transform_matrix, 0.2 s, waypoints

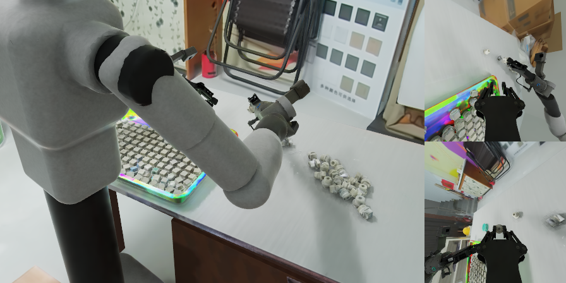R 589 -37 119, 61 66 -44, 13 -63 -77, 19. L 507 66 130, 47 -70 -53, -9 -64 76, 25. Camera -366 -699 777, 62 55 -56, 66 -75 0
right matrix: 0.784 0.133 0.607 0.589 -0.406 -0.628 0.663 -0.037 0.470 -0.766 -0.438 0.119; gripper: 0.019
left matrix: 0.876 -0.094 0.473 0.507 0.312 -0.639 -0.703 0.066 0.369 0.763 -0.531 0.130; gripper: 0.025

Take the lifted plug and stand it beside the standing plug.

right matrix: 0.776 0.176 0.606 0.600 -0.305 -0.736 0.604 -0.034 0.552 -0.653 -0.518 0.117; gripper: 0.005
left matrix: 0.877 -0.123 0.465 0.494 0.228 -0.745 -0.627 0.070 0.424 0.655 -0.625 0.126; gripper: 0.024
